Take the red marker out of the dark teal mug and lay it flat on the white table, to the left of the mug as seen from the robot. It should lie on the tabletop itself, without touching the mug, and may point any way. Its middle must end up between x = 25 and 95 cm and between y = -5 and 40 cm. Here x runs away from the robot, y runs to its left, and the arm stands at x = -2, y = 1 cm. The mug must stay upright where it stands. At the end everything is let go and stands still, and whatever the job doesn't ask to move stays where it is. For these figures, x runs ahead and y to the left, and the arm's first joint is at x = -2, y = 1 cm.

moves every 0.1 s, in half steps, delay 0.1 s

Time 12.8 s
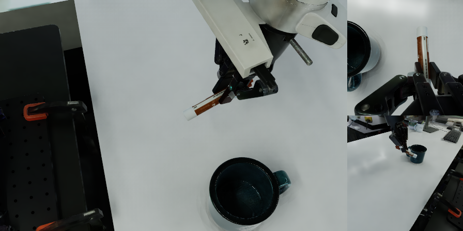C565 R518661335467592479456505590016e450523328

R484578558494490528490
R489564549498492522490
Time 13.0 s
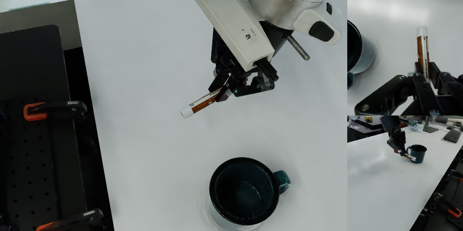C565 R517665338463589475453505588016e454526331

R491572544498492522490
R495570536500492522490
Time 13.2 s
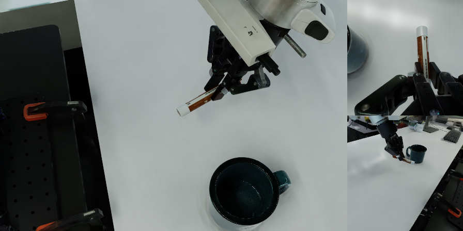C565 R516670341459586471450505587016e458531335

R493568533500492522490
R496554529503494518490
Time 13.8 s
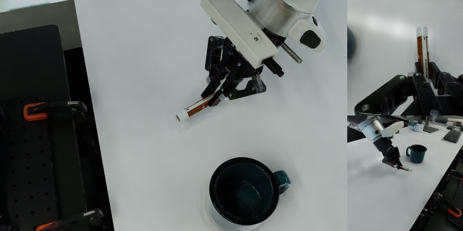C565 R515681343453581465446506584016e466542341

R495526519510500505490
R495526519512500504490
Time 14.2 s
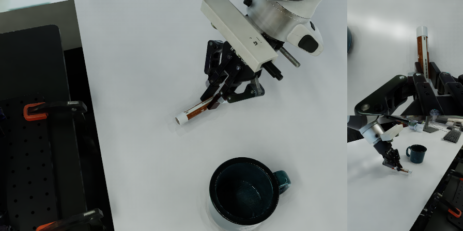C565 R515684343452580464446506584016e467544342

R499532520511502502490
R499528520513502501490
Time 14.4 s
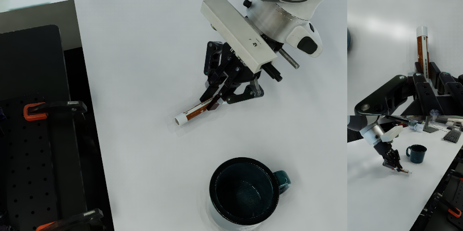C565 R515685343452580464446506584016e467545343

R499524520513502501490
R499518520513502501490
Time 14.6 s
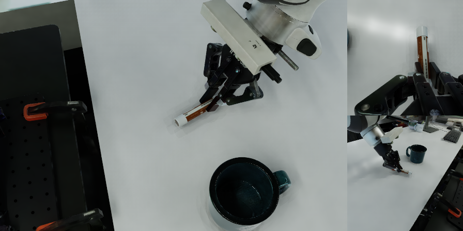C565 R515686343451580464446506584016e468546343

R499514520513500501490
R499514520513500501490
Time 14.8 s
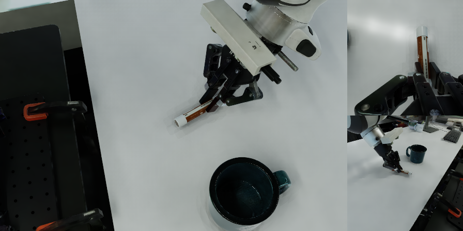C565 R515686343451579464446506584016e468546343

R499514520513500501490
R499512515511502500490
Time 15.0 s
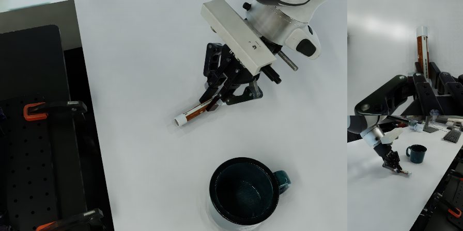C565 R515687344451580465446504584016e468546343

R501508508509502501490
R499504503
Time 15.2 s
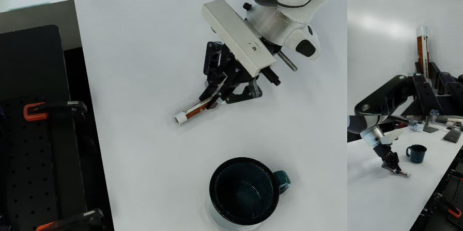C565 R515688345451581468447501585016e469546342

hold
hold
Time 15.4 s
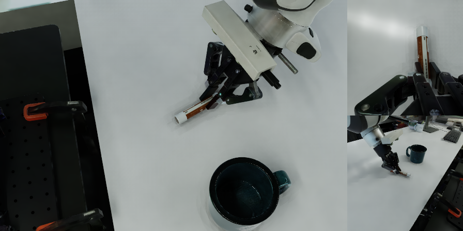C565 R515688345451581469447500585016e469546342

R498500501499498498540
R498500501499498498540
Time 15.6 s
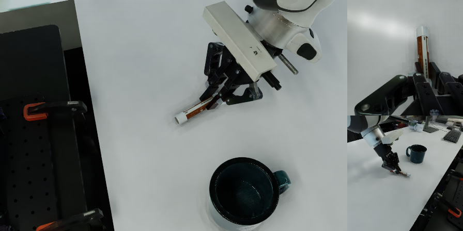C565 R515688345450581469447500585017e469546342

R498498501499498498540
R497496497498500501540
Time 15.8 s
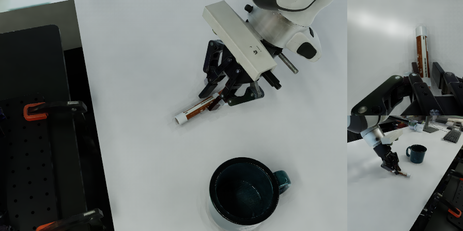C565 R515688346451582470447500585030e469546342

R502468499498500501540
R508442503498500501540
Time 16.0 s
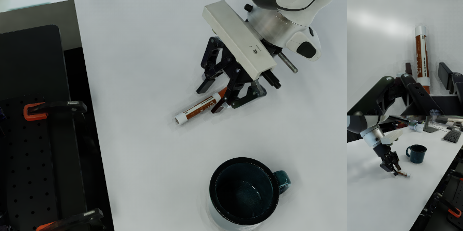C565 R515688346451582470447499585047e469546342

R516402509498500501536
R521370511496500501527
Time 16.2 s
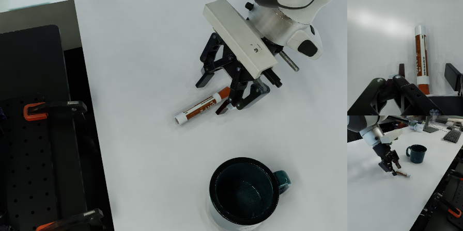C565 R516687347451582470447499585064e469545341

R526348512496500501519
R527340509496500501510
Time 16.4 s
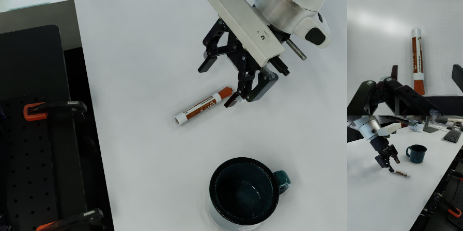C565 R517679348451582471447498585082e467542340

R520382501494500500500
R510424492492500501500
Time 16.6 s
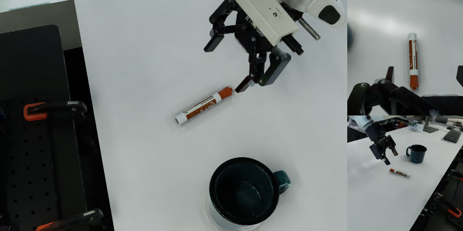C565 R520668350451583472447498585087e464538338

R501464487492500501500
R498486484491500504500
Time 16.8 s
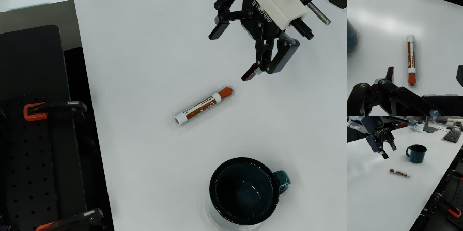C565 R521663351452583472447497585087e462536337

R496490484491500504500
R498490484491500504500
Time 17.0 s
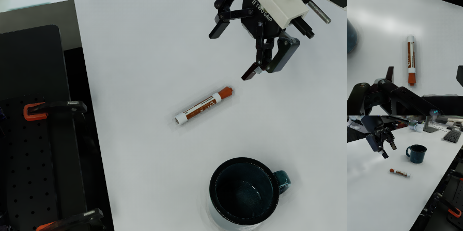C565 R520663351452583472447498585087e462535337

R499492487492500501500
R504494494494500500500
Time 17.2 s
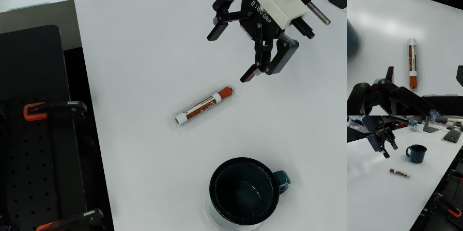C565 R520662350451582470446498584087e462535337

R504496499
R503498503
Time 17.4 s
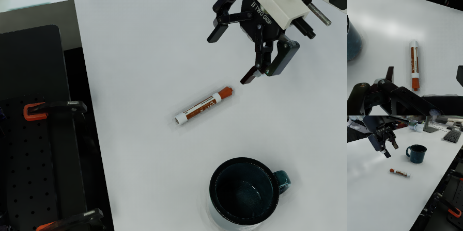C565 R520662349451581469446499584087e462535337

R503500503
hold
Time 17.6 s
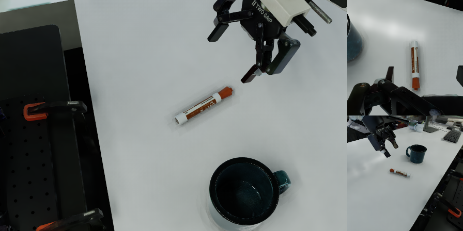C565 R520661349451581469446500584087e462536337

hold
hold
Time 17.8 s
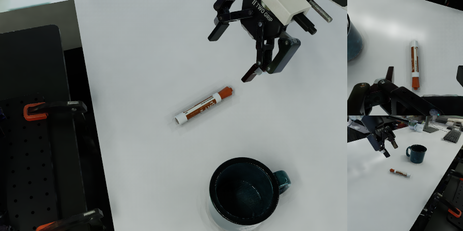C565 R520661349451581468446500584087e462536338

hold
hold
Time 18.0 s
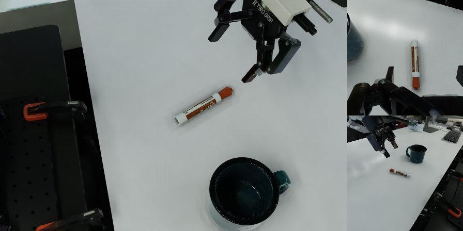C565 R520662349451581468446501584087e462536338

hold
hold
